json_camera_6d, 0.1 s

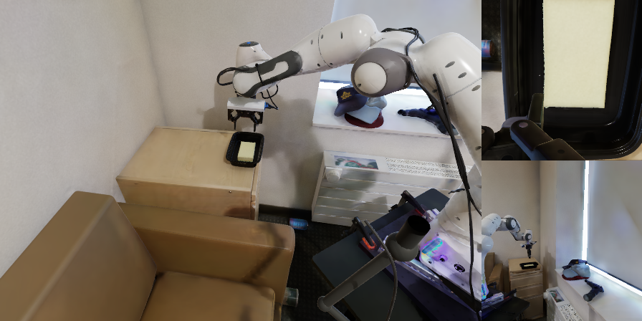R 18 -132 1143, -3 75 66, -99 -13 11, 79. Camera 776, 0 -76 -65
{"arm": {"position": [0.018, -0.132, 1.143], "rotation": [-0.162, 0.648, -0.744, -0.987, -0.125, 0.105], "gripper": 0.079}}

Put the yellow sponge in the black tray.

{"arm": {"position": [0.029, -0.131, 1.135], "rotation": [-0.162, 0.644, -0.748, -0.987, -0.106, 0.122], "gripper": 0.079}}
